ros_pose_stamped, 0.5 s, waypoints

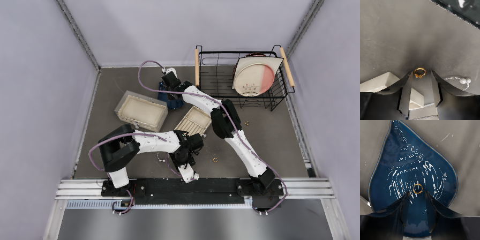R 497 90 44, 65 23 -72, 33 -95 0, 30. L 141 49 15, -9 -4 -100, -42 91 0, 37. Camera -160 18 946, 48 3 -88, 0 -100 -3
right_pose: {position: {x: 0.4967, y: 0.0895, z: 0.0444}, orientation: {x: -0.915, y: -0.153, z: -0.367, w: 0.062}}
right_gripper: {position: 0.0304}
left_pose: {position: {x: 0.1411, y: 0.0485, z: 0.0146}, orientation: {x: 0.213, y: -0.976, z: 0.012, w: 0.048}}
left_gripper: {position: 0.0366}

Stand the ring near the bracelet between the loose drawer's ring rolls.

right_pose: {position: {x: 0.4846, y: 0.0783, z: 0.0659}, orientation: {x: -0.917, y: -0.155, z: -0.363, w: 0.058}}
right_gripper: {position: 0.0298}
left_pose: {position: {x: 0.1410, y: 0.0489, z: 0.0140}, orientation: {x: 0.214, y: -0.976, z: 0.013, w: 0.048}}
left_gripper: {position: 0.0374}
